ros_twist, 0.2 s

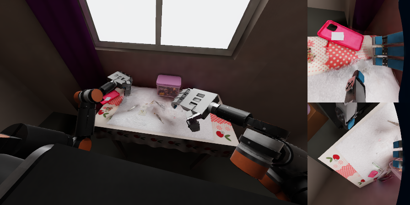R 471 -109 110, 9 -45 -89, -96 -28 4, 141, tips -102 -34 149, -164 -200 127, -134 -218 126, -105 -236 124. L 673 350 38, -5 27 -96, 92 39 6, 42, tips -100 64 137, -102 120 137, -75 134 135, -45 144 128. Base. Head 12 46. Camera 126 13 553, 68 15 -72, 22 -98 0

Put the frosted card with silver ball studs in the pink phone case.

right_twist: {linear: {x: 0.000, y: 0.000, z: 0.000}, angular: {x: 0.00, y: 0.00, z: 0.00}}
right_gripper: {position: 0.142}
right_thumb: {thumb_x: 0.000, thumb_y: 0.000, thumb_z: 0.000}
right_index: {index_x: 0.000, index_y: 0.000, index_z: 0.000}
right_middle: {middle_x: 0.000, middle_y: 0.000, middle_z: 0.000}
right_ring: {ring_x: 0.000, ring_y: 0.000, ring_z: 0.000}
left_twist: {linear: {x: 0.001, y: -0.003, z: -0.010}, angular: {x: -0.02, y: 0.00, z: 0.00}}
left_gripper: {position: 0.045}
left_thumb: {thumb_x: 0.000, thumb_y: 0.000, thumb_z: 0.000}
left_index: {index_x: 0.000, index_y: 0.000, index_z: 0.000}
left_middle: {middle_x: 0.000, middle_y: 0.000, middle_z: 0.000}
left_ring: {ring_x: 0.000, ring_y: 0.000, ring_z: 0.000}
cmd_vel: {linear: {x: 0.000, y: 0.000}, angular: {z: 0.00}}
head: {pan: 0.00, tilt: 0.00}
